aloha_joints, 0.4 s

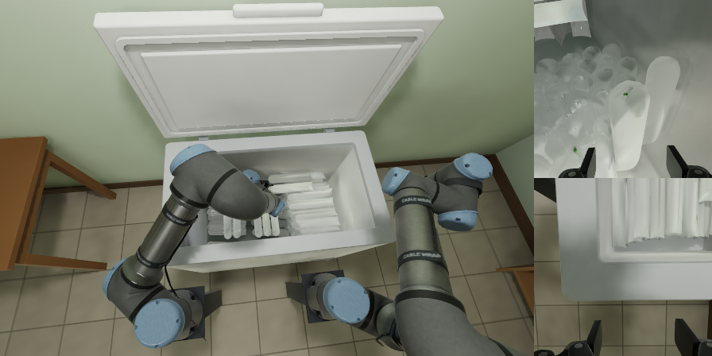R joints -119 -83 -124 -64 90 -120, 280 -569 850, 0 0 -100, 100 0 0, 64. L joints 45 -32 101 -25 103 50, 494 -130 482, 34 -66 -67, 89 -1 46, 64. Camera 78 1 1688, 38 -9 -92, -11 -99 5
[0.789, -0.565, 1.757, -0.441, 1.800, 0.872, 0.73, -2.084, -1.443, -2.157, -1.116, 1.572, -2.087, 0.74]

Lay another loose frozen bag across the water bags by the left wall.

[0.777, -0.501, 1.687, -0.457, 1.788, 0.869, 0.67, -2.084, -1.443, -2.157, -1.116, 1.572, -2.087, 0.74]
